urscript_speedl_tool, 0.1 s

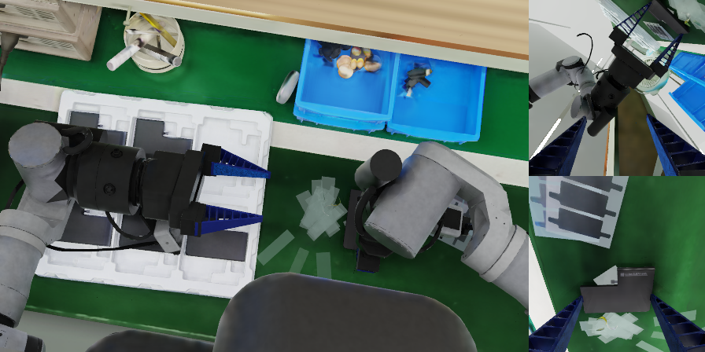R 149 1120 105, -1 100 0, -16 0 -99, 88. L -6 968 122, 99 0 -16, 13 62 77, 79. Camera 1137, 0 99 15, 100 0 0

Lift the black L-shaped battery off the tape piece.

speedl(in_tool([0.000, 0.004, -0.022, -0.01, -0.01, -0.03]), a=5) # right
rq_move(67) # right
speedl(in_tool([0.000, 0.000, 0.000, 0.00, 0.00, 0.00]), a=5) # left
rq_move(57) # left
